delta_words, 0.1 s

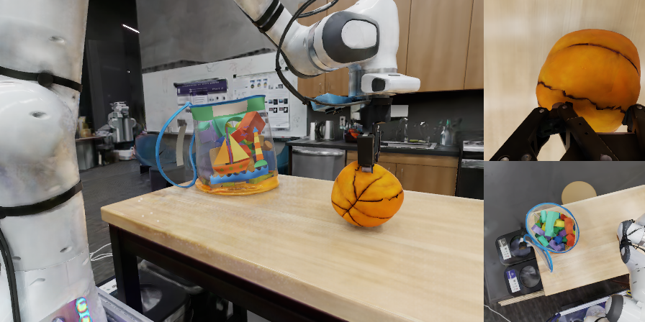R 259 150 577, -1 100 -4, 52 4 85, 50. Camera 259, -1 18 98, 100 3 0

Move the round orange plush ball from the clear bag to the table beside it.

R right 3 down 6 near 2 tipaway 2 open 38
